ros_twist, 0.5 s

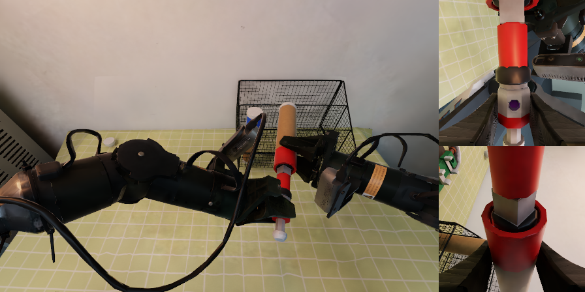R 276 -108 263, 63 76 -16, 4 17 98, 41. L 147 -66 262, -4 -88 -48, -17 -46 87, 27. Camera 20 22 548, 69 2 -73, 1 -100 -2

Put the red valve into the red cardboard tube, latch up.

right_twist: {linear: {x: 0.000, y: 0.000, z: 0.000}, angular: {x: 0.00, y: 0.00, z: 0.00}}
right_gripper: {position: 0.000}
left_twist: {linear: {x: 0.001, y: 0.000, z: 0.000}, angular: {x: 0.00, y: 0.00, z: 0.00}}
left_gripper: {position: 0.023}
